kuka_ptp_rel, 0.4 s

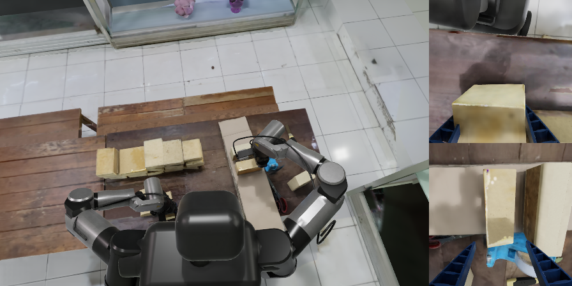R joints -80 -70 80 -95 90 -72 34, 402 -256 178, 1 1 -100, 98 21 1, 66. L joints -48 62 -81 -122 -119 -68 4, 175 197 33, -19 -4 -98, -20 98 0, 66. Camera 26 -42 1296, 38 -1 -92, -3 -100 0

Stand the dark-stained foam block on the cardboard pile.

R: PTP_REL {A1 4.65, A2 -7.76, A3 -2.01, A4 -15.06, A5 1.96, A6 12.39, A7 -5.65}
R: GRIP(77.8)
L: PTP_REL {A1 -2.72, A2 3.42, A3 2.99, A4 -4.27, A5 6.59, A6 -0.03, A7 4.33}
L: GRIP(25.2)
